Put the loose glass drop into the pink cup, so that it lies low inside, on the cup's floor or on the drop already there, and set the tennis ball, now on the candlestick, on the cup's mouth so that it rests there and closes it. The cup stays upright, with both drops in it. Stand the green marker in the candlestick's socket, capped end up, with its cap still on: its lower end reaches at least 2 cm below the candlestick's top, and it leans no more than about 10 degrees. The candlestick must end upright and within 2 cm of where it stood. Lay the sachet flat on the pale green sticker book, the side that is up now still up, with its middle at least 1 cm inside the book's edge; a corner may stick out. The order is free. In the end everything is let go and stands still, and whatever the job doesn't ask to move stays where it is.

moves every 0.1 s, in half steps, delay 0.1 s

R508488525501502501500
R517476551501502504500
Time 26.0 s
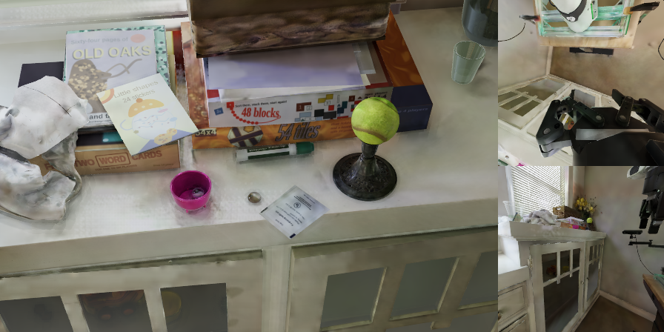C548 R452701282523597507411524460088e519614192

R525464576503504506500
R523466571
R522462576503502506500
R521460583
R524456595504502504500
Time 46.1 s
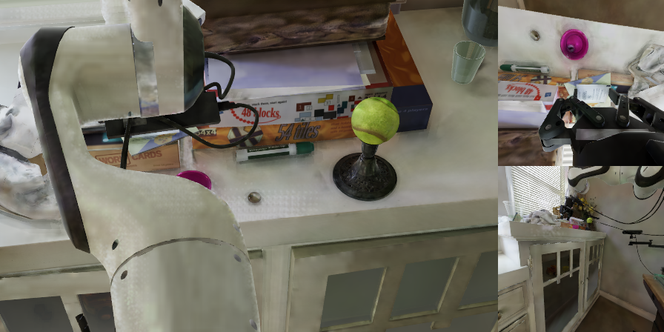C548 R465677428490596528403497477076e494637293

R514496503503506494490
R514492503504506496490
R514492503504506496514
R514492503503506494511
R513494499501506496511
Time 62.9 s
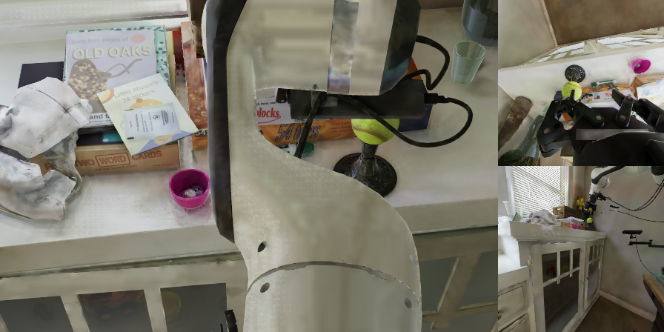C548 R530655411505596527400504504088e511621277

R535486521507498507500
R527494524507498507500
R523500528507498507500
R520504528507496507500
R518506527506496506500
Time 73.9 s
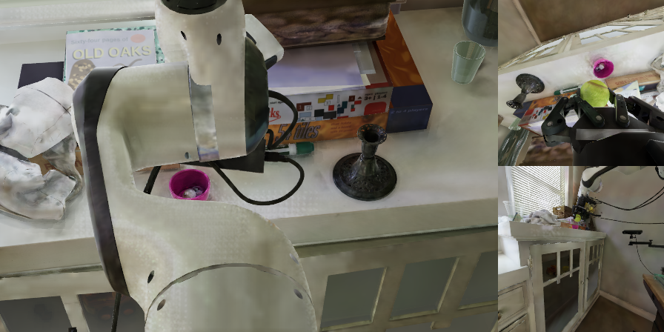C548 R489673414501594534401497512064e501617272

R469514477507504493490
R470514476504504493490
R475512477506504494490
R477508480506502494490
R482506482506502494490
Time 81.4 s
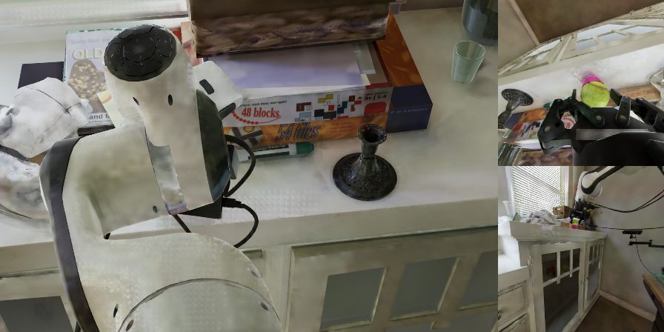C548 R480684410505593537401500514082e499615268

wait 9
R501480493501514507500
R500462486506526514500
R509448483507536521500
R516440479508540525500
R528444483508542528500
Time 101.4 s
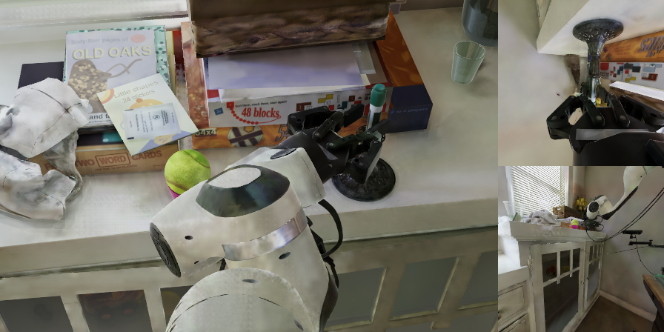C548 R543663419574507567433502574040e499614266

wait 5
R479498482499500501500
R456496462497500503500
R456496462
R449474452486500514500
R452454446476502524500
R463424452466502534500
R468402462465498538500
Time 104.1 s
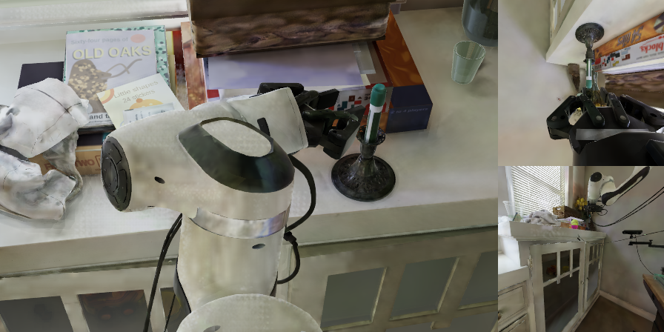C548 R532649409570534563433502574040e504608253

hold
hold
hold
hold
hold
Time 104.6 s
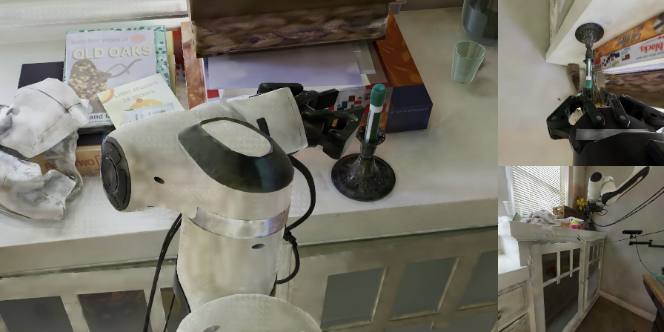C548 R532649410570534563433502574040e504608253

hold
hold
hold
hold
hold
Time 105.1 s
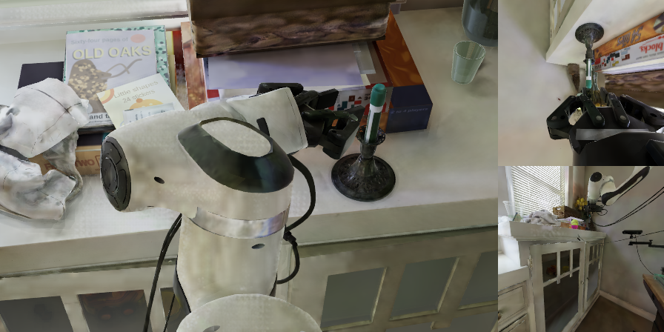C548 R532649410570534563433502574040e504608253

done
